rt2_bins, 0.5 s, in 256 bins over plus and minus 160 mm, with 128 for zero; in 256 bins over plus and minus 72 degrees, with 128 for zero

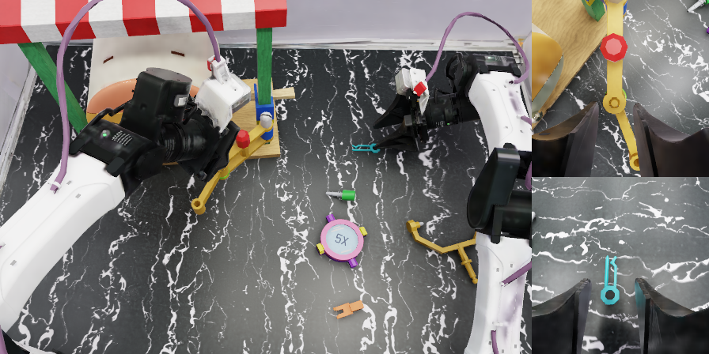R 494 -206 58, -1 93 -38, 100 1 2, 43. L 367 99 186, 51 -50 -70, -69 -72 0, 33. Camera -7 10 853, 44 1 -90, 3 -100 0

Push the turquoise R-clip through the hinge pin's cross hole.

0 128 128 128 128 128 128 132 128 128 128 128 128 128 162
